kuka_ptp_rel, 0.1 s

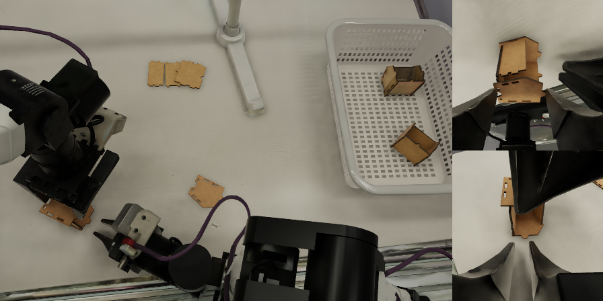R joints 77 126 36 86 14 1, 147 145 42, 46 88 -7, 89 -46 0, 19. L joints -29 89 59 -63 0 -4, 185 200 76, -4 2 -100, -43 -90 0, 59. Camera 21 5 719, 37 -9 -93, -2 -100 9

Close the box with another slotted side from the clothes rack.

R: GRIP(20.0)
L: PTP_REL {A1 0.04, A2 0.04, A3 -0.08, A4 0.02, A5 -0.08, A6 -0.01}
L: GRIP(48.7)
